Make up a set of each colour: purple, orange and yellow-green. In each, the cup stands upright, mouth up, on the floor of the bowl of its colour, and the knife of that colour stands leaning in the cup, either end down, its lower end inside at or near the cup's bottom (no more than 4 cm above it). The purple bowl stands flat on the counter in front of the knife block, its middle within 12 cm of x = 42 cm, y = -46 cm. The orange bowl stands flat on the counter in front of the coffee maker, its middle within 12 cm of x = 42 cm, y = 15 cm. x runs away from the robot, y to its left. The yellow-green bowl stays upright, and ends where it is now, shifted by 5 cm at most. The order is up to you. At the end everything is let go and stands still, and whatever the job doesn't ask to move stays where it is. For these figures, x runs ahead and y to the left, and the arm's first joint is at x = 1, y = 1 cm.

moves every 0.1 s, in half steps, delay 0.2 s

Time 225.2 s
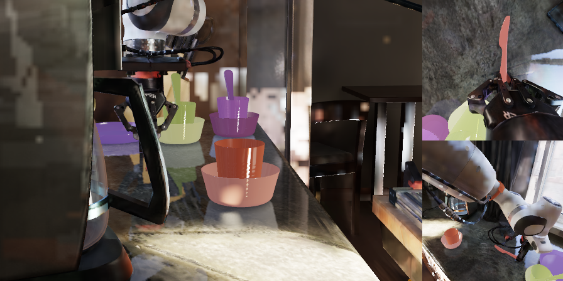C511 R467570573502598480401499487022e563449537

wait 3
R503484500
R503470500
R511430485508500500490
R517390472518498501490
R532362451530496500490
R545350436541494500490
R558354425547496499490
R563360422550496502490
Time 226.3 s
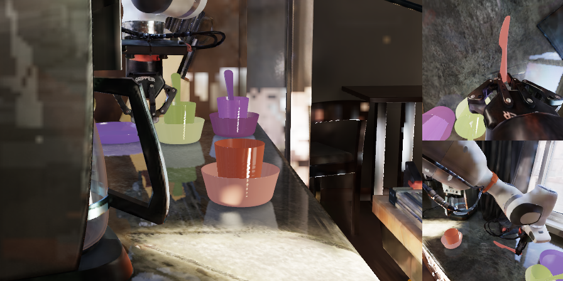C511 R467556568500599488401498483022e569442531

R568370424550496502490
R569374428550498505490
R568380426551498506490
R568382424550498508490
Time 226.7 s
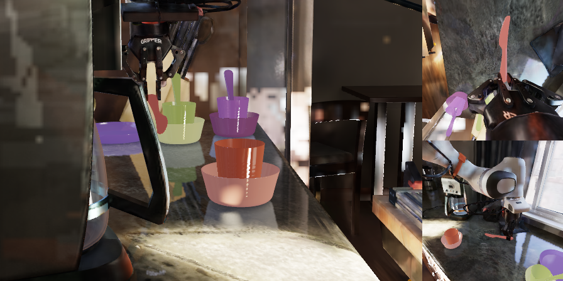C511 R473537555500599511402502479022e583431518

R570388418550498508490
R574390413551498506490
R572402422547500505490
R566414431543502507490
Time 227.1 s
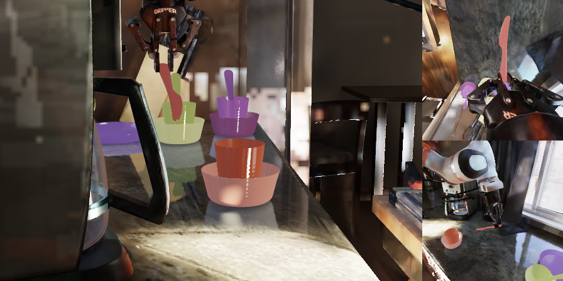C511 R481522541495595532403503476022e598425510

R560424441540502507490
R556434445540502507490
R553440443539502508490
R550442440539502508490
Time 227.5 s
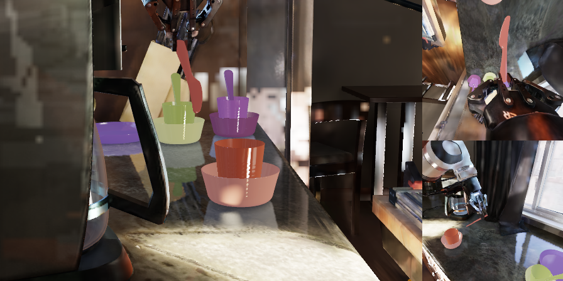C511 R489514528492588547403505474022e610423504

R550450437540502510490
R548454436540502512490
R547460434540502512490
R543466439537502513490
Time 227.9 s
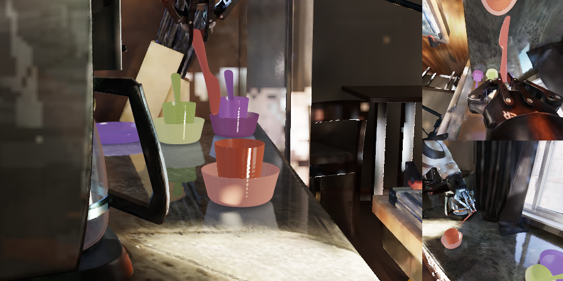C511 R496510515489580559404506474022e616423501

R536470446534502513490
R527472459530502511490
R520476469527502512490
R513476477525502512490
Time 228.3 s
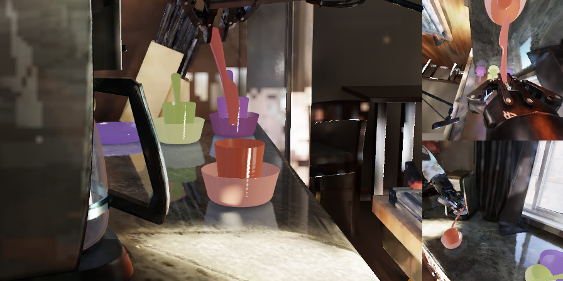C511 R502510505486572568404507473022e618424499

R508478480520502510490
R500476489516502509490
R495478490516502509490
R494478492516504509490
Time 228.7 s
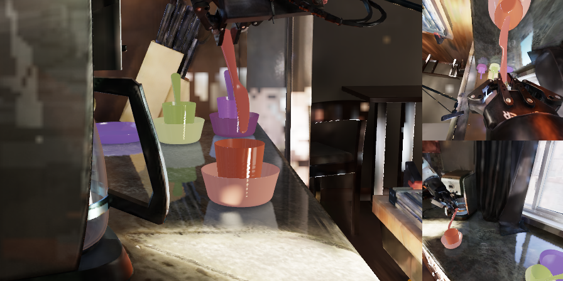C511 R506511500484566574404507473022e619424497

R495480487516504509490
R495482485514502508490
R494480483514502508490
R494480486514502508490
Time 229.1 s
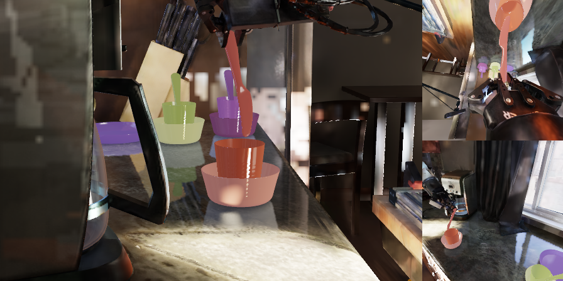C511 R508512499483563576404507474022e619424497

R491476492512502508490
R487476496512502508490
R484472499510502507490
R486472501510502507490
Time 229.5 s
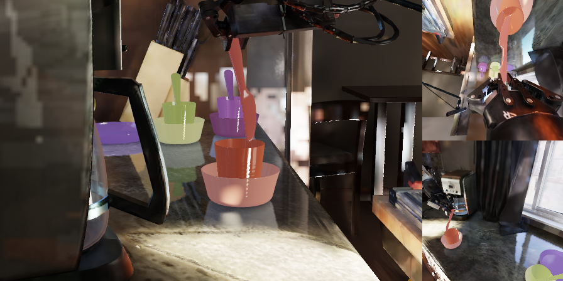C511 R509513497483562577404507473022e618424496

R484472499509502508490
R486472498509502508490
R487476496507502507490
R488484495
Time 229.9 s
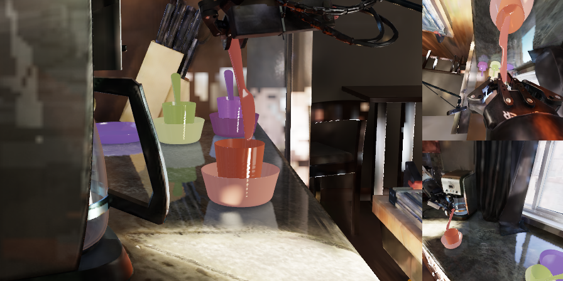C511 R508511498482559579404506474022e617424496

R491492495
R494498497
hold
hold
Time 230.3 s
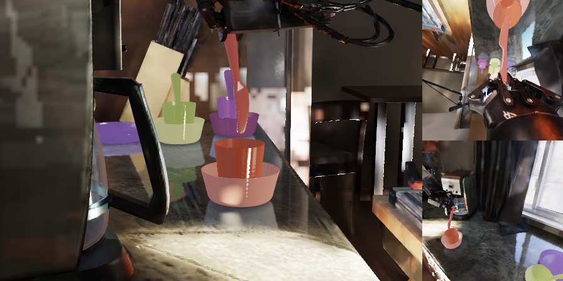C511 R507509497482557580403504475022e616424496

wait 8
R500530506
R499560507
R498584509
R496576504
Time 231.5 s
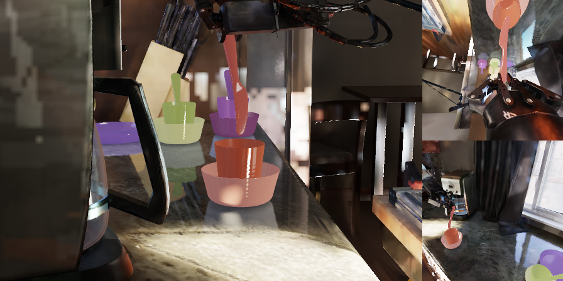C511 R507510497482557580403505475022e615424496

R492576500
R491568498
R491564495
R493550496
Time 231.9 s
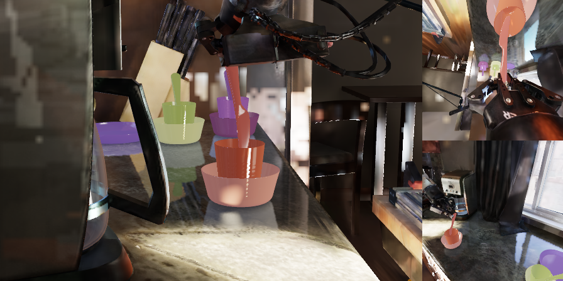C511 R507520498483556581403506476022e609424496

R493546496
R493542496
R493540496
R494540497
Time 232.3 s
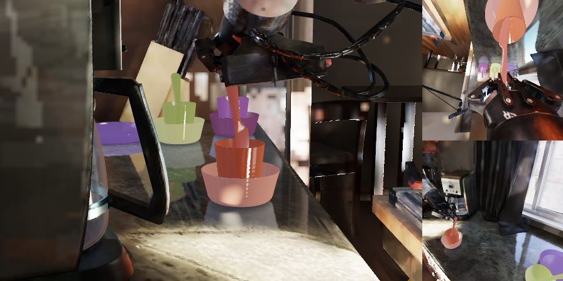C511 R507525498483556581403506476022e605424497

R496538496
R496538496
R496538496
R496534496
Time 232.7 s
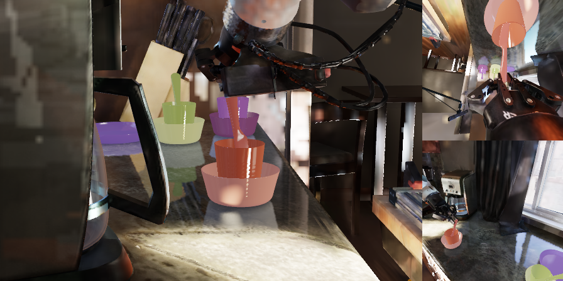C511 R507529498483556581403506476022e603425497

R496528496
R496522496
R496518496
R494516497
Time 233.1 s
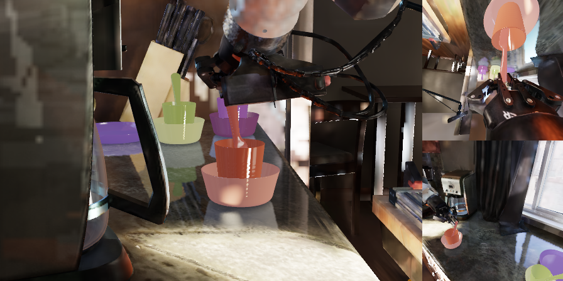C511 R507531498483556581403506476022e601425497

R496514499497498503524
R499510499499498501524
R500506500500500500524
R500502500500500500514
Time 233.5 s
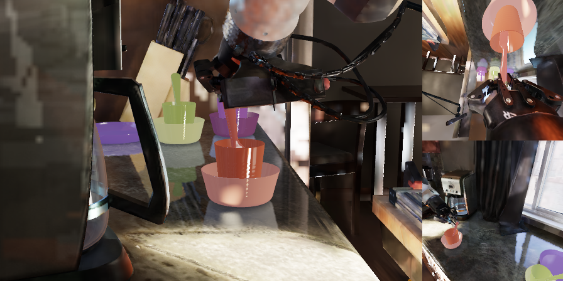C511 R507533498482557580403504475031e601425497

R499500499500500500505
hold
hold
hold
